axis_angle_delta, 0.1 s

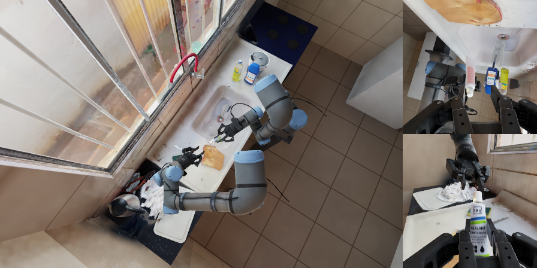R 353 90 266, 41 88 -23, 91 -42 0, 26. L 401 210 291, -27 -87 -40, 96 -20 -21, 42. Camera 268 392 1474, 15 -22 -96, -84 -55 0

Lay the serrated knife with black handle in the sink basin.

right position: 0.7 -7.3 0.7; rotation: -0.90 0.43 -0.04 2.7; gripper: 0.0
left position: 1.8 0.9 -2.3; rotation: 0.57 -0.33 -0.75 26.5; gripper: 4.3
